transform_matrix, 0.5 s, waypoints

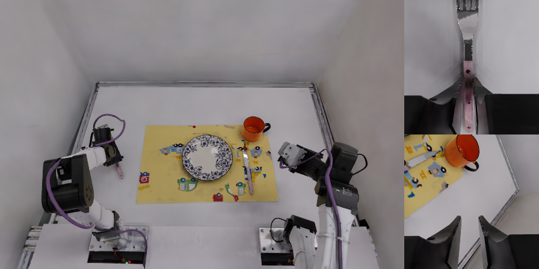R 237 -303 240, 78 39 -49, 63 -45 64, 23. L 314 382 18, 46 24 -85, 46 -89 0, 11. Camera -136 -9 965, 52 2 -85, 1 -100 -1
right matrix: -0.023 0.626 0.780 0.237 0.804 -0.452 0.386 -0.303 0.594 0.636 -0.493 0.240; gripper: 0.023
left matrix: 0.755 0.463 0.464 0.314 0.394 -0.886 0.243 0.382 0.524 -0.001 -0.851 0.018; gripper: 0.011

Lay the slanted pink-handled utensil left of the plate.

right matrix: -0.027 0.633 0.773 0.237 0.802 -0.449 0.395 -0.302 0.597 0.631 -0.496 0.240
left matrix: 0.737 0.464 0.492 0.308 0.394 -0.886 0.246 0.380 0.550 0.013 -0.835 0.048; gripper: 0.000
